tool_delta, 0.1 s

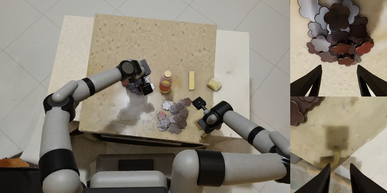R 281 1167 239, 1 100 2, 82 -2 57, 29. L -33 1152 467, -10 97 21, -89 1 -45, 51. Camera 1234, 1 95 30, 100 -1 0

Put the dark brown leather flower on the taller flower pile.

R495497484502499500501 L496502486499500499499
